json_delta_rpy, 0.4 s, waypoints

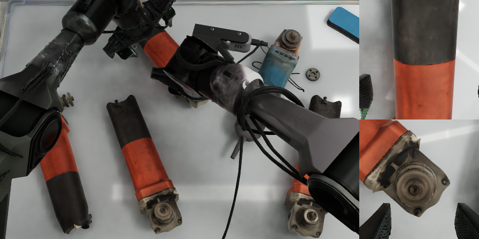R 367 -32 127, 29 -9 -95, -23 -97 2, 51. L 496 68 101, 22 -22 -95, 58 -75 31, 84. Camera 3 2 886, 37 1 -93, -1 -100 -1

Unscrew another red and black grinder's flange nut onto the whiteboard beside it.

{"right": {"position": {"x": 8.2, "y": 2.8, "z": 16.0}, "rotation": {"roll": 1.2, "pitch": -2.9, "yaw": 0.5}}, "left": {"position": {"x": -0.2, "y": -0.9, "z": -0.9}, "rotation": {"roll": -0.1, "pitch": 0.1, "yaw": -0.1}, "grip": 0.85}}
